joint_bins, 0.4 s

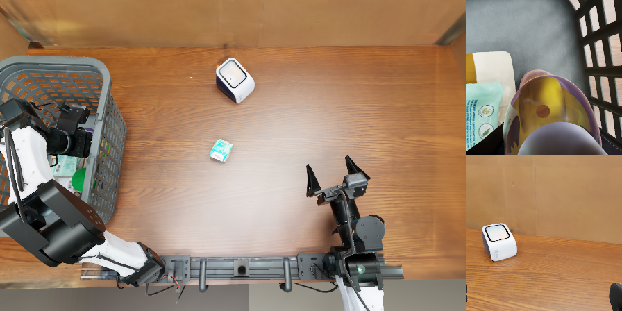R joints 3 0 0 -2 -8 -1, 242 -212 199, 98 20 0, 20 -98 1, 98. L joints 38 105 83 -59 19 46, 338 431 131, 33 -16 -93, -20 -97 10, 38. Camera 29 34 896, 33 -1 -95, -2 -100 0

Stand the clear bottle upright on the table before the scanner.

128 128 128 128 128 128 255 128 127 135 121 128 128 82
